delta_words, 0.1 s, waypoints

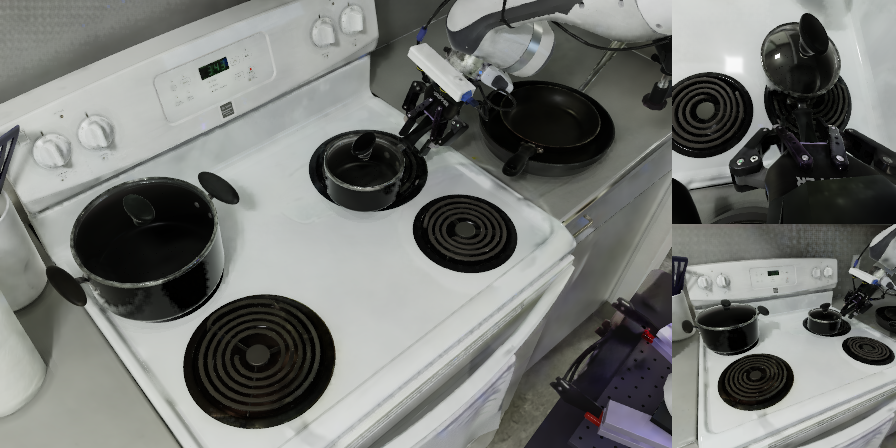R 152 828 954, -48 86 -19, -57 -13 81, 56. Camera 895, 0 75 67, 100 0 0

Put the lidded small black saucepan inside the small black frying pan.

R left 2 away 3 tipaway 0 close 1
